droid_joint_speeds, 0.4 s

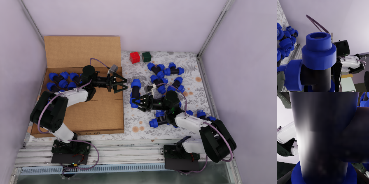R joints 33 73 23 49 -56 78, 189 -18 231, 2 100 -1, 18 -2 -98, 55. L joints -20 91 42 50 72 -80, 281 35 253, -3 -100 1, -19 1 98, 93. Camera -182 3 989, 50 -5 -87, 3 -100 7

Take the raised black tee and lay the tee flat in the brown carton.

[0.00, 0.00, 0.00, 0.00, 0.00, 0.00, 0.57, -0.21, 0.08, 0.09, -0.02, -0.22, 0.01, 0.00]
